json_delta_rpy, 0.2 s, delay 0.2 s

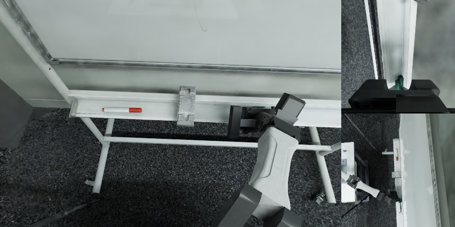R 568 -337 39, 65 5 -76, 76 -5 65, 16. Camera 240 -28 695, 45 -1 -89, 0 -100 1

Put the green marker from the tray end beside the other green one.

{"arm": {"position": {"x": 0.5, "y": -0.6, "z": 0.4}, "rotation": {"roll": 0.1, "pitch": -0.3, "yaw": 0.0}, "grip": 0.38}}
